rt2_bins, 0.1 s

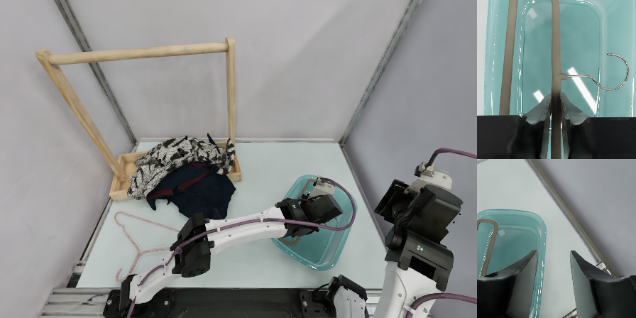R 191 -433 310, 77 -49 -41, -53 -85 0, 40. L 237 -250 151, 63 -44 -65, -55 -84 4, 11. Camera -111 -7 825, 67 0 -74, 1 -100 0

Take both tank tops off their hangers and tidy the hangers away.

0 128 128 128 128 128 128 138 127 127 120 131 128 127 255
